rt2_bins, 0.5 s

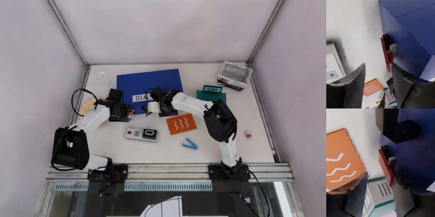R 336 -36 72, 37 2 -93, 92 12 37, 37. L 295 214 78, 34 -2 -94, 94 -4 34, 40. Camera -179 -3 962, 50 3 -86, 0 -100 -3

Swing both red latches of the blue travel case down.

0 120 127 122 128 128 128 140 120 127 122 128 128 128 134
